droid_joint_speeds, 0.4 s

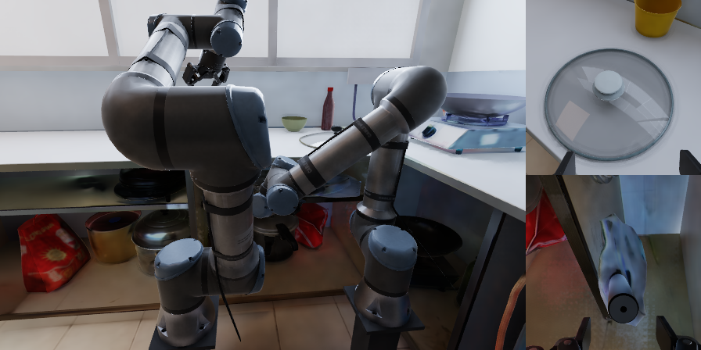R joints -8 -88 -130 -119 35 71, 376 -131 503, 74 -63 -23, 17 -15 97, 60. L joints -91 -67 -88 -82 114 -32, 403 241 887, 52 39 -76, 60 -80 0, 88. Camera -554 122 935, 93 -9 -35, -10 -100 0

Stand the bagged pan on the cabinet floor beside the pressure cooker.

[0.00, 0.00, 0.00, 0.00, 0.00, 0.00, 0.32, -0.08, 0.01, 0.09, -0.12, 0.02, -0.04, 0.00]
